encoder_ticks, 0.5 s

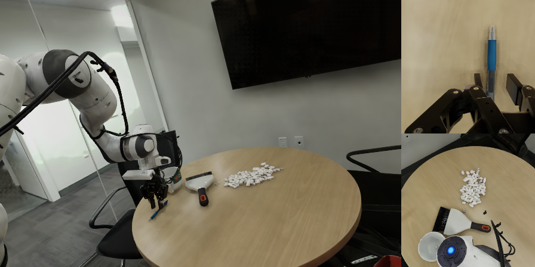R joints 14 41 5 -106 -3 136 12, 547 196 29, -20 -2 -98, -12 99 0, 36. Camera -2 -503 514, 79 56 -26, 51 -83 -24
2206,2517,2105,839,2019,3591,2187,36

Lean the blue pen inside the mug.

2206,2539,2103,842,2015,3627,2182,36
